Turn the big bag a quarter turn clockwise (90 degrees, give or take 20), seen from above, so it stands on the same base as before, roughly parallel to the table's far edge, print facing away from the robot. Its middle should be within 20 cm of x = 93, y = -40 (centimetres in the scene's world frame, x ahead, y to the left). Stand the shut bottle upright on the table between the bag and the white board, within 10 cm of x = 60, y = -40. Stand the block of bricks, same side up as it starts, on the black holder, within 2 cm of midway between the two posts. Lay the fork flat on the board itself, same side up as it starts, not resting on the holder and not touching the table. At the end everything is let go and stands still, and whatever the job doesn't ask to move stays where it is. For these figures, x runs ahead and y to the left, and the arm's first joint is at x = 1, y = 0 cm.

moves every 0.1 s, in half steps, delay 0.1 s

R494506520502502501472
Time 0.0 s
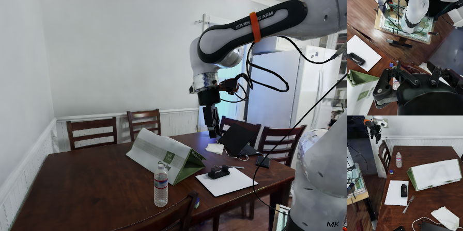C512 R538553393519595475462483409088e619470338

R488510536505504503472
R475520577509506505475
R467528611512510506485
R457538647517512507495
R452544666517514507500
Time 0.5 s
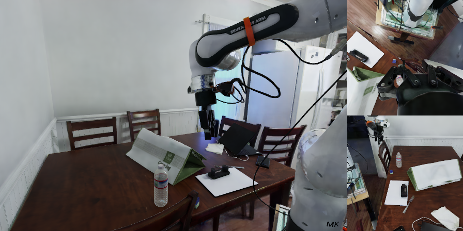C512 R534556402513597479459486410060e615469341

R448546678519512507500
R447548684519512507500
R446548686519512507500
R446548686519512507500
R444548685516512508500
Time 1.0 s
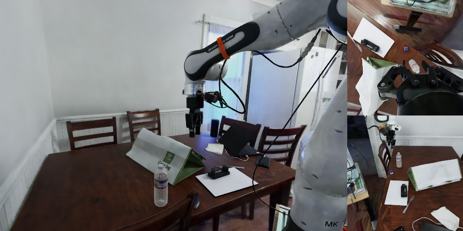C512 R523564433504599490450493414060e599466353

R441548683515514510500
R437550681514514512500
R435550681515514515500
R434552682515514515500
R436552683515514515500
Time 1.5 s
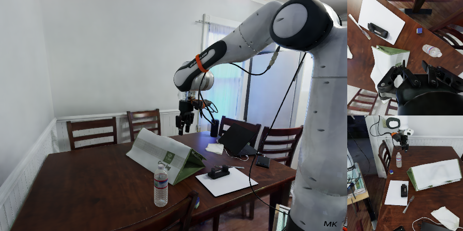C512 R513573466495600503441499419060e581470370

R436552683515512515500
R435552685514512516500
R434552687514512516500
R432554686514512516500
R435552672512510515500
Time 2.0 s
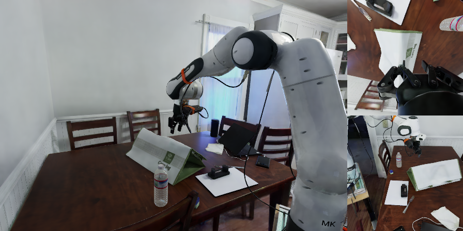C512 R503581498486598514433501426060e566481387

R438548657510510514500
R449538624509506514500
R456528597507504513500
R469518560504502509500
R479508536502500505500
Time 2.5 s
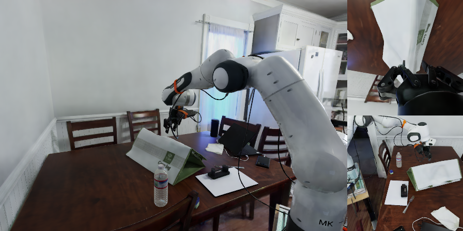C512 R495588521481596522428502431060e558497401

R485504519
R489502508
R494504503
R496506500
R497506501
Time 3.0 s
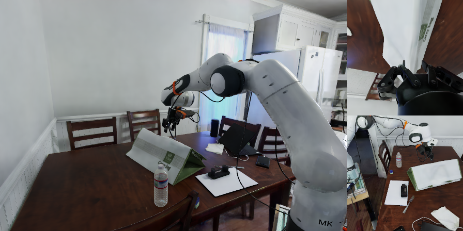C512 R493588525480595524428502431060e557500404

R498504499
hold
hold
R500500496
R502500496
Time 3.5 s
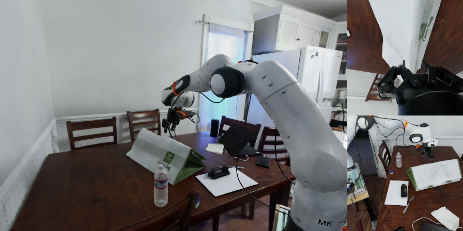C512 R493589525479595523428500431060e557501404

hold
hold
hold
hold
R496518503
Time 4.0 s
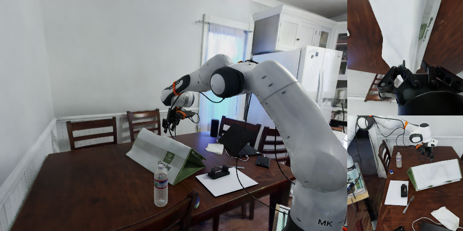C512 R493589525479595522428500430060e556501405

R492536507
R486560513
R482576522
R480574526
R480564530
R483546527505502503500
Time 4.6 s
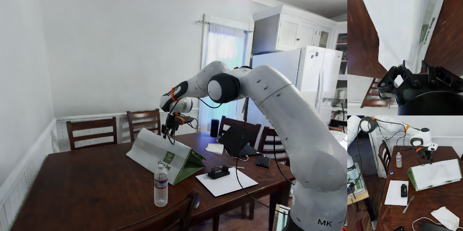C512 R492600525480596519428499430060e555506407

R484530526507502504500
R486518522507502504500
R488512519505502503500
R489508517505502503500
R492506516506502501500
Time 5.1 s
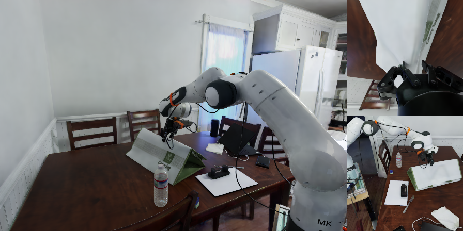C512 R490606527479596520428499430060e554511410

R493506514
R494504512
R494504511
R496502512
R496502512506502501460
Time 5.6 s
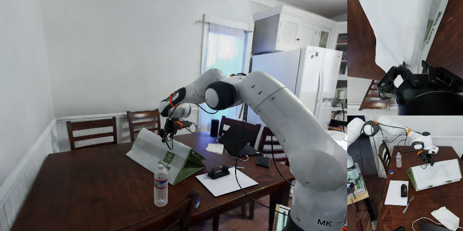C512 R490606527479596520428499430060e553512410

R495504509504502502460
R497504505502502501460
R497502501502500501460
R498504499500500500464
R499506497500500500474
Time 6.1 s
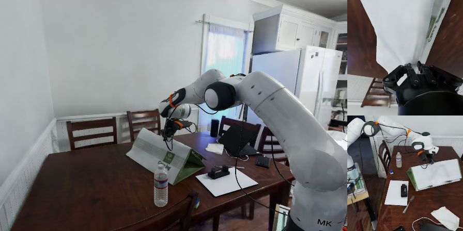C512 R489606529478595522428500431021e553513410

R501502498500500500484
R503500499500502500492
R503500499500502500494
R503500499500502500495
R503500499500502500495
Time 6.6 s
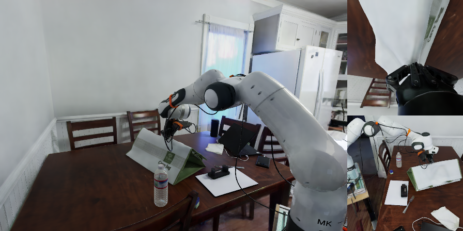C512 R489607529478595522428500431005e553513410

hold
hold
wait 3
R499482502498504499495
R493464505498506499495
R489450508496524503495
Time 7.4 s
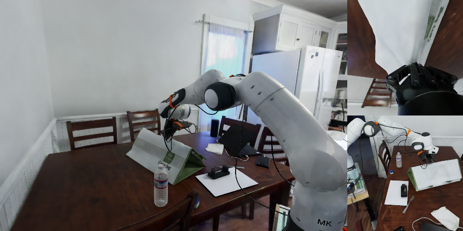C512 R489606529478595523427499432005e553513410

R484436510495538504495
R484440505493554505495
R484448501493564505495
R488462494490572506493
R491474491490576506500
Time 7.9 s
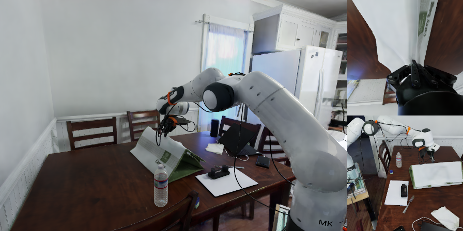C512 R486599532480594528410493457000e551513409

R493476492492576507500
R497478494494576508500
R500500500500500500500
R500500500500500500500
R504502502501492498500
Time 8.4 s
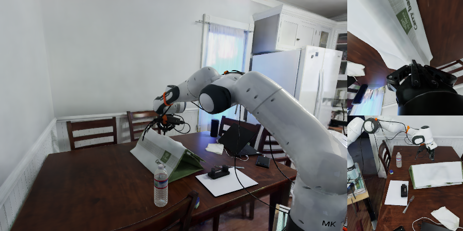C512 R486596532486594532401487495000e547512405

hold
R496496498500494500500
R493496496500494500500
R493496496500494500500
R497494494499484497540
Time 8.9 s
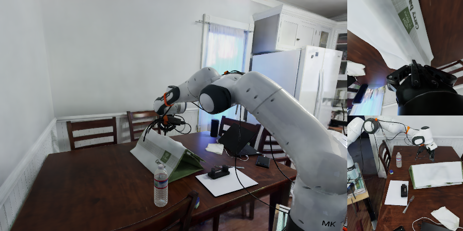C512 R487596532486594532401487494000e548512406

R499494488500476496540
R507492483500460491540
R515488476499448488540
R522484471500436487538
R529480466498430486528
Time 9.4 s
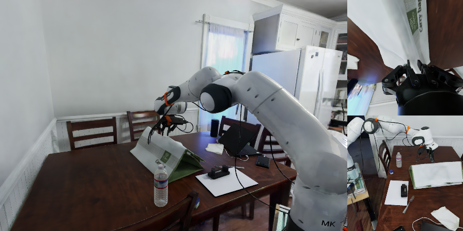C512 R487597531484594531404493473036e549512406

R529486466500438487519
R526492468500446487510
R516516477498464490500
R506536488497478492500
R503544495498488495500
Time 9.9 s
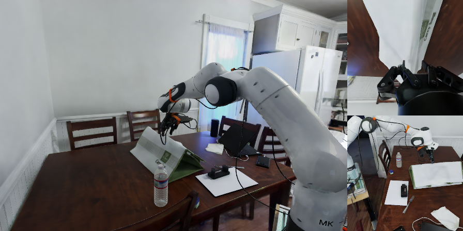C512 R489597529480595526418498443060e552508407

R500544504500494496500
R500538509500496496500
R500530513
R501520516
R500512518
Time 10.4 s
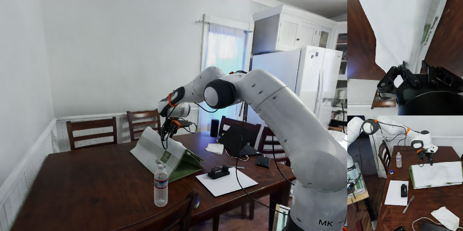C512 R489604527481595523420498441060e552511408

R500508518
R498504517
R498502517
R499502515
R500502513
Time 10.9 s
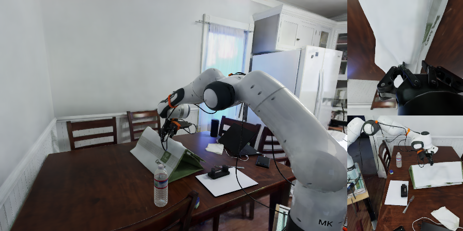C512 R489606528481595523420498440060e552512409

R502502514
R502502514504498497460
R502502513504498497460
R501502507501500498460
R500502504501500498460
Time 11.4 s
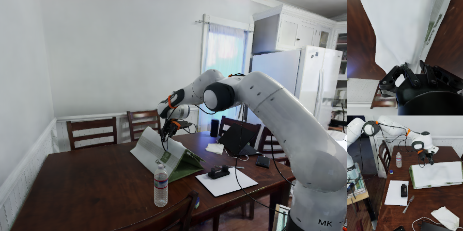C512 R489606529481595524420500440042e552513410

R500502500500500500463
R499502497500500500473
R499500497500502500484
R501498498500502500492
R501498498500502500494
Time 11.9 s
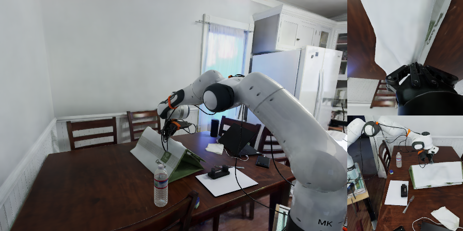C512 R489606530481595524420500439006e552514410

R501498498500502500495
R501498498500502500495
R498480499500506500495
R494460499499510502495
R489446499498528504495
R486436497495542504495
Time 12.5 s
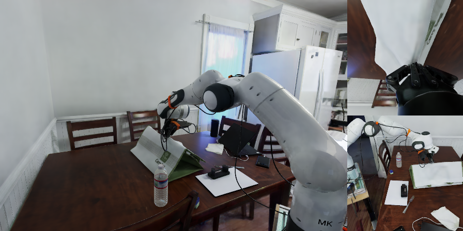C512 R488605530481595525418499442005e552514410

R489444492492560507495
R489454487491570509495
R491462486493578510495
R494468486493580510495
R496470487494582511495
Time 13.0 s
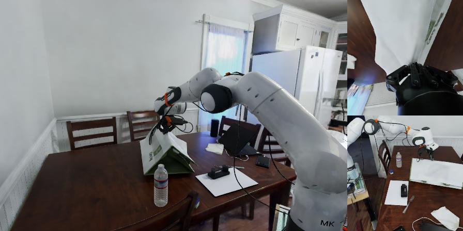C512 R485597531485594530403492478005e548513407

R498474487496582512495
R498476490499582511495
R499480493499584511495
R499480493502584510495
R496480495504584509495
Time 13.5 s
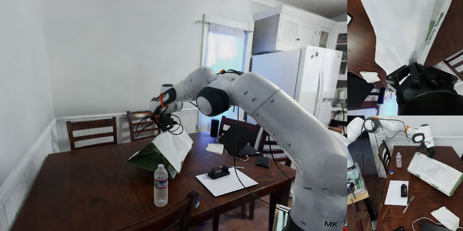C512 R485594530494594534406483531005e544513403

R493480496505580507495
R492482498506578505495
R492502503507568504495
R490522506507556504495
R486532513508538502495
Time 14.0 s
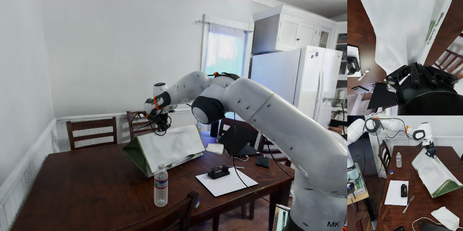C512 R484592530504593537431476568005e539517401

R484534519508522502495
R475528526511510506495
R470524532513506509495
R468524535516504513495
R466528539518502514495
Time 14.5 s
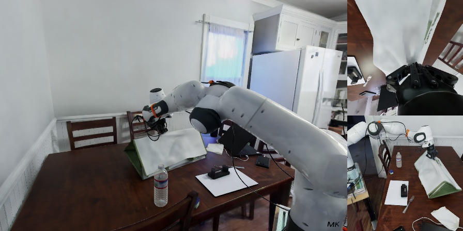C512 R482598533508590542443470576005e537526403

R464534540519502516495
R462536539519502516493
R465536536516502517492
R467534533514500516490
R473528522509500514490
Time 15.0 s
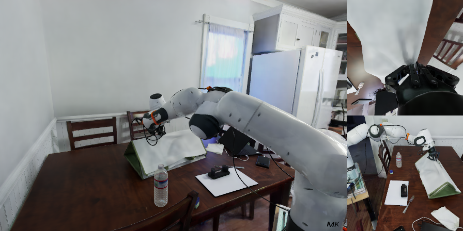C512 R478603539503586551445459573011e537531404

R479520514505500512488
R484514510502502510488
R487510504500502509488
R487510504500502509490
R487510502501502507490
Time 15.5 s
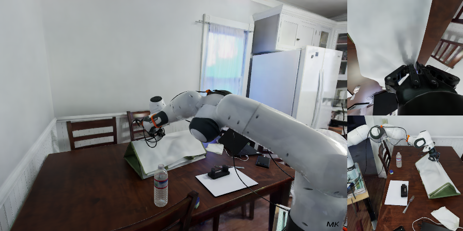C512 R477604541501584554446455571013e537534405

R487508502501500507490
R488506501
R490504497
R491502495
R494500495
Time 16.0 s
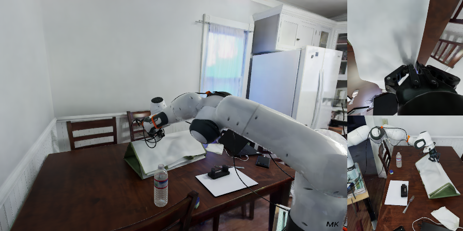C512 R476605542498584554448453571014e537535406

R496500495
R498500495
R500500496
R500500496
R500500496
R500500496
R502500496
R504500497
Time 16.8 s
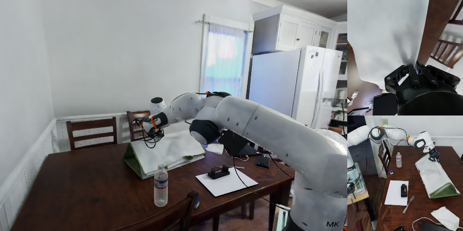C512 R475606542498584554448453571014e537536405

R504500497
R504500497
R504500497
R505500498499500497514
R505498498499500497510
R506482489499500497510
R505464482499500497508
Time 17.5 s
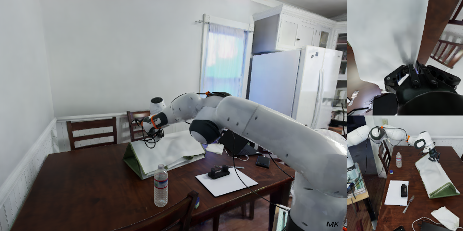C512 R474605542498584554448453571020e537535405

R508430463
R512396447
R520390418492500498534
R528402390486498497534
R541436352478494495532
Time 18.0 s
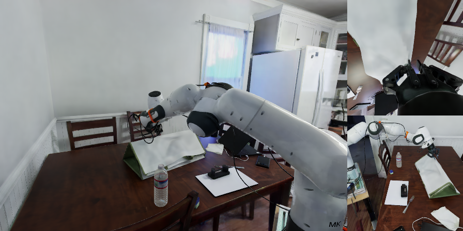C512 R472594535498584555448452571031e534525398

R549466325472492492522
R555484303469490491512
R557490295466490491500
R559490292465488493500
R560484294465488493500
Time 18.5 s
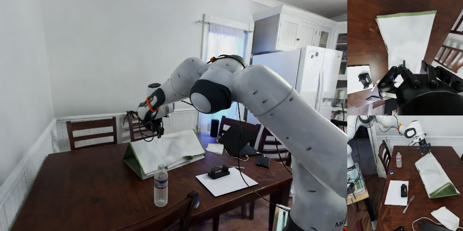C512 R475590506499591542445464575058e535502379

R561480297464488495500
R559476301464488495500
R557474304465488498500
R554470309466490500500
R551468312468492501500
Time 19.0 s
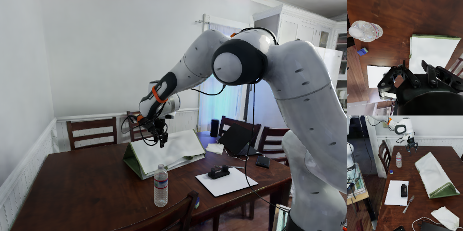C512 R482591469501597523438483576058e547484365

R550466314468494501500
R544466333471494503500
R541466352475496505500
R536464392480498503500
R530464425487500504500
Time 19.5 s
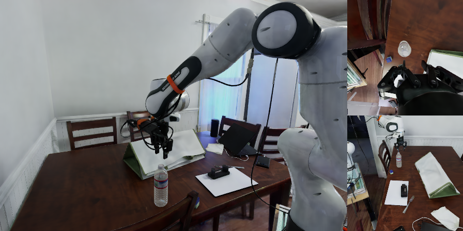C512 R487591436502600505433498574058e565473361

R520464465491502504500
R514466491496504503500
R510466507
R506468514
R504468518
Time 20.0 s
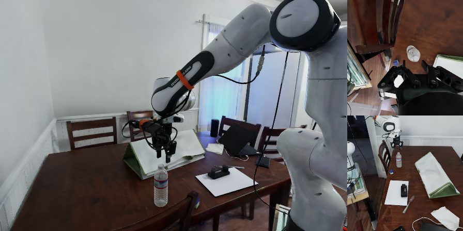C512 R490591427501600499432502573058e573470362

R504468518504506502500
R504470518
R503476515
R502486513
R502494510
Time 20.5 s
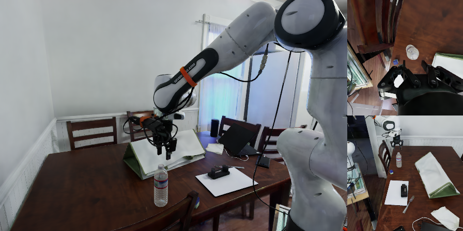C512 R490587428500600500434500575058e576469362

R501502507
R498504504
R499506502
R499506502
R499506502
R499506502
R497504501
R497502501
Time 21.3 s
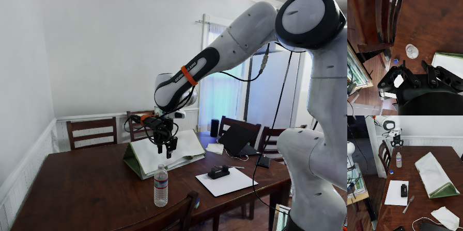C512 R491587429500600500434500575058e577469363

R496500503
R496500503
hold
hold
hold
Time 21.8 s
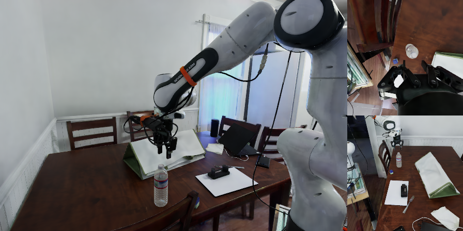C512 R491587429500600500434500575058e575469362

hold
R489514499
R480530499
R473552500
R470568502
R477568509
R485562512
R491546513
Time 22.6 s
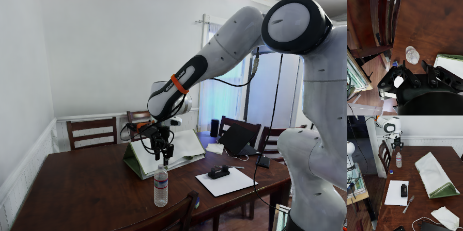C512 R488596427502600500435501576058e568472360

R492534511500496504500
R493522510499496506500
R492516507499496506500
R492512507499496506500
R492508507499496506500
